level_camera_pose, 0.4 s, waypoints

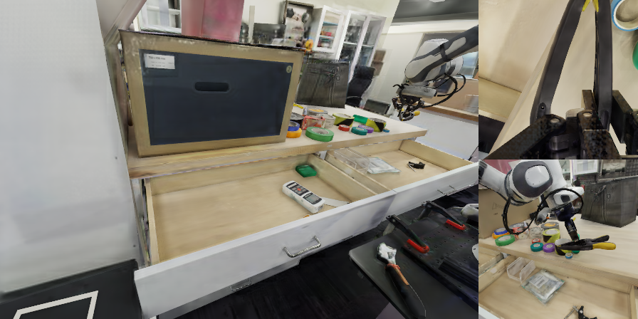R 866 214 1035, 21 95 24, -78 1 63, 13. Camera 309, 4 47 88, 100 -9 0
R716553509521595524422501563013

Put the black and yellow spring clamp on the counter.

R725571524520595524421500562000
